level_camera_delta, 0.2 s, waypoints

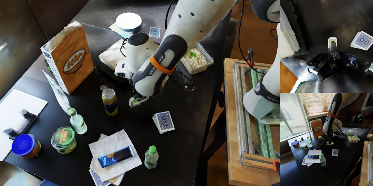R -6 809 528, 0 100 0, 58 0 -81, 20. Camera 856, 0 83 56, 100 0 0

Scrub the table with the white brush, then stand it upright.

R504499500501501500480
